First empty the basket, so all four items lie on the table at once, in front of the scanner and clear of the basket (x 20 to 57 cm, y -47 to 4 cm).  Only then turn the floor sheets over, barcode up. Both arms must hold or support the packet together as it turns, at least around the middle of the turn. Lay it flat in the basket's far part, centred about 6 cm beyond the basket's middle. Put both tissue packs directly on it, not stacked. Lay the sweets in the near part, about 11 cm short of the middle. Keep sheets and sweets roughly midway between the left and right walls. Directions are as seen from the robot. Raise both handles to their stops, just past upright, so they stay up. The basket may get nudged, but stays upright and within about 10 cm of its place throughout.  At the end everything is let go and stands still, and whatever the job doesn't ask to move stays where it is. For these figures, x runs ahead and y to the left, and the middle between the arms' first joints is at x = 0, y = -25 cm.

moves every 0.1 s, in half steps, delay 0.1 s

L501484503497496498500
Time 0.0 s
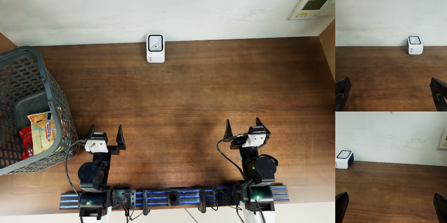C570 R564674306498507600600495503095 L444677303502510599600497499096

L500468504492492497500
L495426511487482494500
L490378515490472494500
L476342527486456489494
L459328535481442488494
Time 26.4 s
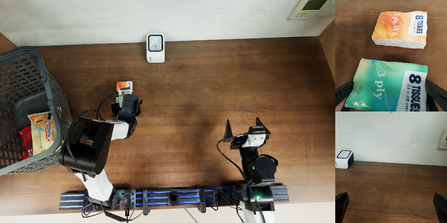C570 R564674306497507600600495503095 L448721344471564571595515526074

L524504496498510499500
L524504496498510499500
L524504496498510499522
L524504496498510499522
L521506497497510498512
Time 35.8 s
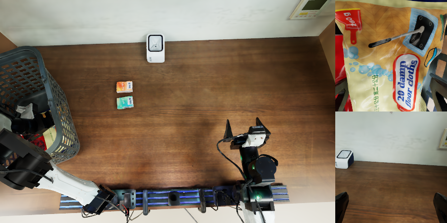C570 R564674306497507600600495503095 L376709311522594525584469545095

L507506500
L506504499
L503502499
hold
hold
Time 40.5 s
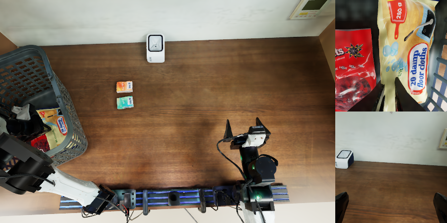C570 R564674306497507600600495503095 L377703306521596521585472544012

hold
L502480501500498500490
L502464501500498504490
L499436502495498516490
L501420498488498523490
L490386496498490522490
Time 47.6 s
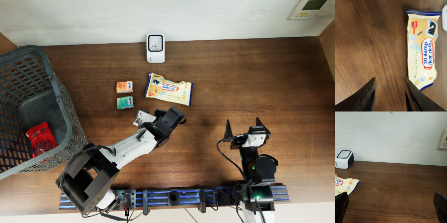C570 R564674306497507600600495503095 L488700321492578562528442577034

L407324498492518509500
L399336495492520509495
L397342491492522509495
L392348488491524511490
L387352488493524512493
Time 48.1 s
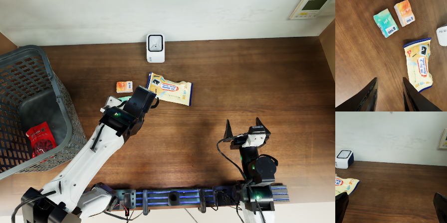C570 R564674306497507600600495503095 L466675316487587548538460583028

L382358485494526513492
L378362480493528515495
L370372474492530516493
L365384474491530518495
L356420473484532521494
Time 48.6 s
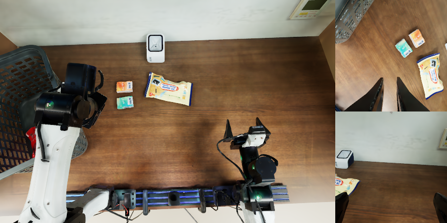C570 R564674306497507600600495503095 L437650309482591536547476585015

L350444472482534522500
L345480468477536521495
L345504468474538522500
L352540468471538520495
L357560471471538520500
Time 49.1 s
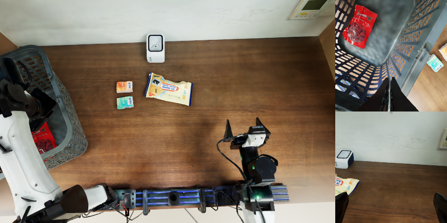C570 R564674306497507600600495503095 L404647302476595521557497582002

L367586468465536518500
L371604464462532516500
L374614463459530517500
L377618458459526517500
L386624459456526517500
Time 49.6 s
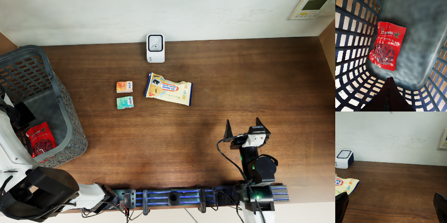C570 R564674306497507600600495503095 L376668298470595507570517569000

L392628458456524517500
L410628460454524516500
L424626459454522516500
L451598465464516513500
L468574468473510509500
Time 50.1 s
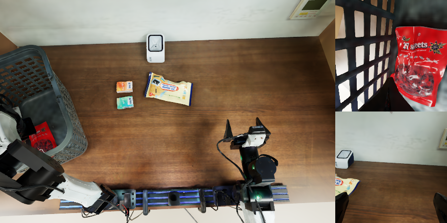C570 R564674306497507600600495503095 L357700294460591488578540548000

L478532474485504509500
L481506481491500506500
L486494484496498507500
L486492489498496506500
L486492489500496504500
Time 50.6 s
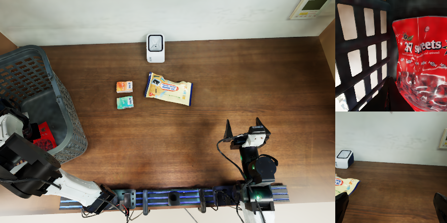C570 R564674306497507600600495503095 L356705293459590484579544543000

L488494490500496504500
L489494491
L490494496
L497496498
L497496501
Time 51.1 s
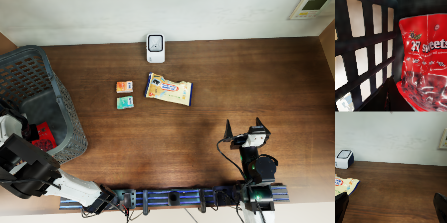C570 R564674306497507600600495503095 L355704291458589482577546544000

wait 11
L501522498497496505500
L503548495492494509500
L512564489490494505500
L520570484488494497500
L520560491492498495500
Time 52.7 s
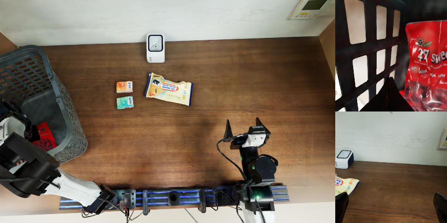C570 R564674306497507600600495503095 L353710290453586480573550546000

L515550498493500496500
L515540498495500497500
L517534496493500496500
L526528500495500492500
L533526507498500489500
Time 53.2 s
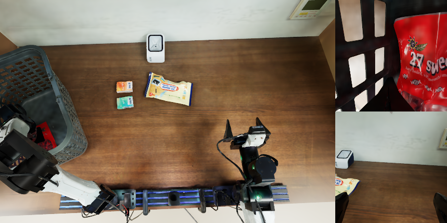C570 R564674306497507600600495503095 L353714290453586480573551546000

L552526519502500482500
L567526528507500478500
L578524542513502472500
L582518550516502470500
L576514548517500473500
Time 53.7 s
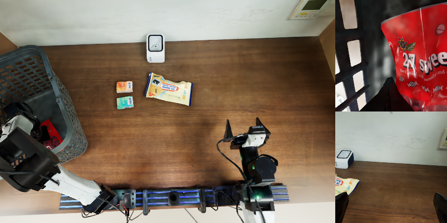C570 R564674306497507600600495503095 L362716293462590480578543546000

L566508549519500477500
L550472541517500480500
L542442534515500484500
L532426535522500481500
L520418536529500480500
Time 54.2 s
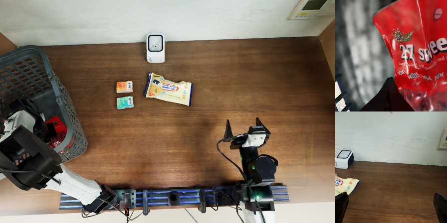C570 R564674306497507600600495503095 L370714295474595482582532548000

L524436537539500465500
L533460530543500451500
L537474528545500443540
L541478533546504442540
L532486535536506459540
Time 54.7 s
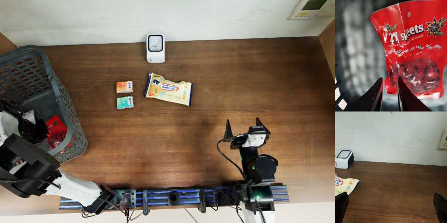C570 R564674306497507600600495503095 L374705297498600499584502554029

L525496532526506474540
L520502524515506484540
L515502517509504489527
L511502512505504492512
L509502508503502492500
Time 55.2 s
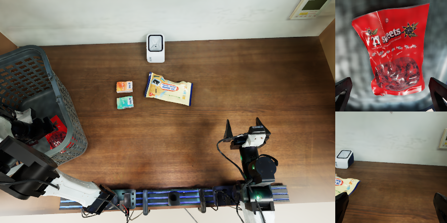C570 R564674306497507600600495503095 L377703300509599511584486552094

L507502507502502494500
L503500507
L501500506
hold
hold
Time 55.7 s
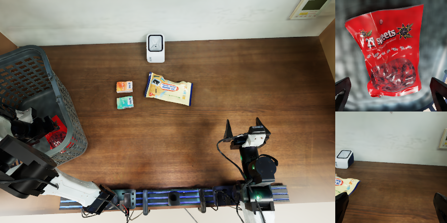C570 R564674306497507600600495503095 L377703301512598512584483552095

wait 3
L503514502500480500500
L506528506498462499500
L510540499498464496500
L519546493495474492500
L519550493496486495500
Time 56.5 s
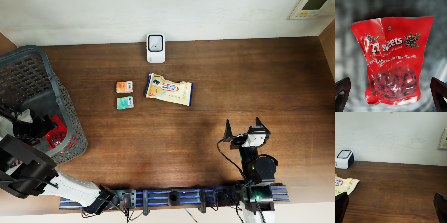C570 R564674306497507600600495503095 L376707302510598515576483562095

L519554493496492495500
L523546493494496494500
L527536495494498494500
L528524501496498495500
L531518503
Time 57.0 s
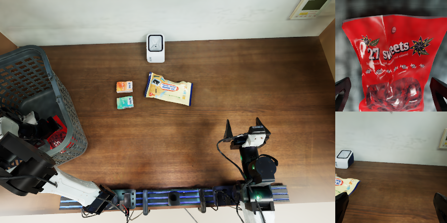C570 R564674306497507600600495503095 L377712303510598515575483564095

L533518504495498497500
L532516506493496500500
L527516503487496509500
L521518497480496516500
L516518489475496524500
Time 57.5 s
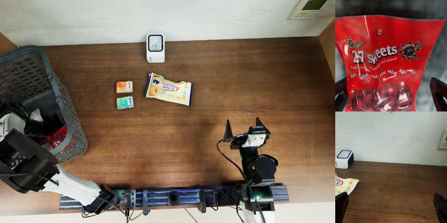C570 R564674306497507600600495503095 L381714306507599511576487564095

L511516486472494530500
L506510483478494524500
L502502482485494516500
L497500482492494509500
L499500483495494508500
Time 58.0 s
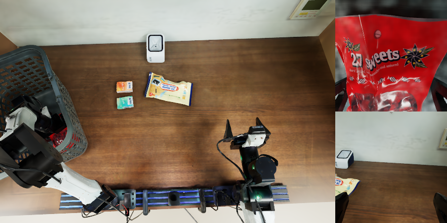C570 R564674306497507600600495503095 L382716307497600502577501564095

L502500485496496507500
L504500486497496505500
L504498486495496504500
L502498489
L501500491
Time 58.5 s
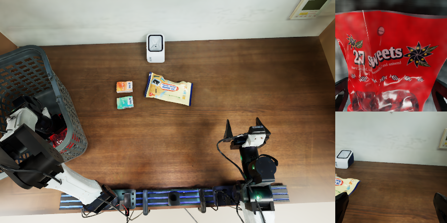C570 R564674306497507600600495503095 L382716306495600501575503566095

L502500494
L500500496
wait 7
L498496499
L500496500
L500494500500502500495
L500494500500502500495
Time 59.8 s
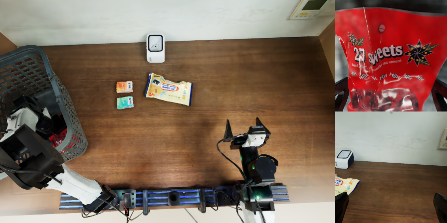C570 R564674306497507600600495503095 L382716305494600499575505566094

L497494501502500501490
L499494502502500501490
L499494502502502501490
L501494503503502499490
L501496503503502499495
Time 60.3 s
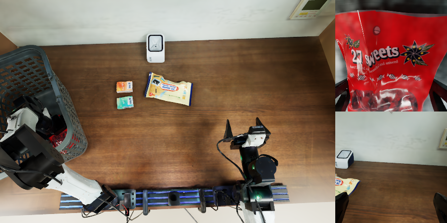C570 R564674306497507600600495503095 L382716305494600499575505566089

L501496503503500499495
L501496503503500499495
L501496503503500499505
L501496503
L500498504
L500500500500500500500
L500500500
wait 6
L499482502
L499464502
L497432508
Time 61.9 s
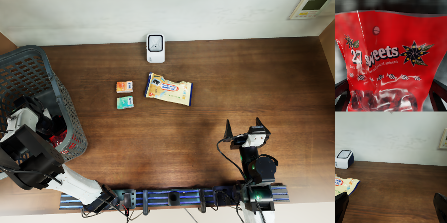C570 R564674306497507600600495503095 L384716303496600496576505565089

L492404523507500507500
L487364528519510515500
L487338528528522520500
L488318523533532526500
L486312522534536529500
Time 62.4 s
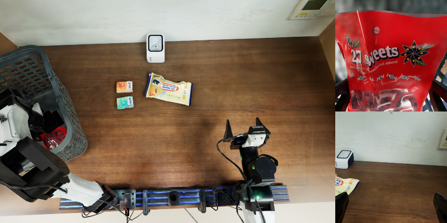C570 R564674306497507600600495503095 L384694302492600501579506561089

L492314516531538529500
L496320514528540530500
L503320514529542533500
L510318514528544534500
L530322519526550538500
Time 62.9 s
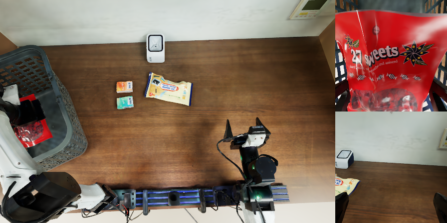C570 R564674306497507600600495503095 L385657303476595522590513542089

L548326525525556539500
L579342536521562542500
L598354543520566543500
L623384549517566541500
L634410549513562539500
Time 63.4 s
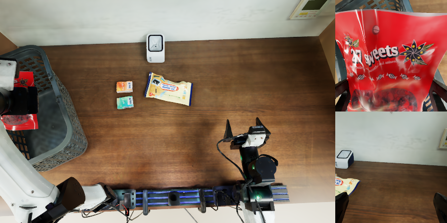C570 R564674306497507600600495503095 L403621309467580550594535505089

L645452551505556529500
L645482551501548524500
L639522550493540519500
L634550549486534515500
L616590545477526509500
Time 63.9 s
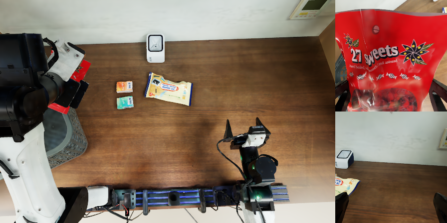C570 R564674306497507600600495503095 L435618317479577561582548468089

L605616543474522507500
L580650527467518503500
L562662511467516500500
L539668494464514496500
L534664484467516493500
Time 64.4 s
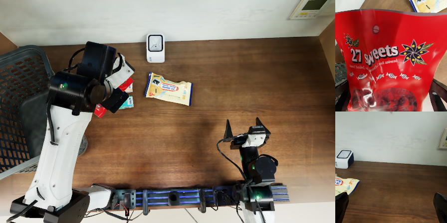C570 R564674306497507600600495503095 L454650321486589544572540443089

L527664479468516491500
L524668477466516490500
L519670474466516490500
L516674475464516489500
L509682478461514490500
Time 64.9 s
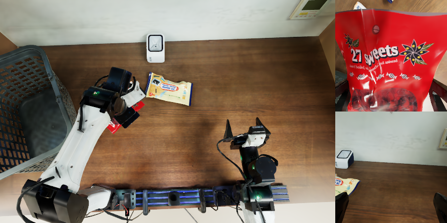C570 R564674306497507600600495503095 L457680317492596528567526431089

L506690480459514490500
L504674479465512492500
L503656481472510492500
L502618485481506493500
L501592487486502496500
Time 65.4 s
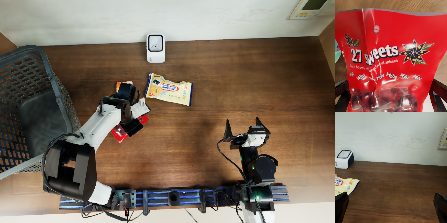C570 R564674306497507600600495503095 L458715315497599510562510422089

L502558489490500496500
L501536491490500496500
L501526491492500497500
L502524494492500497500
L500524493492498497514
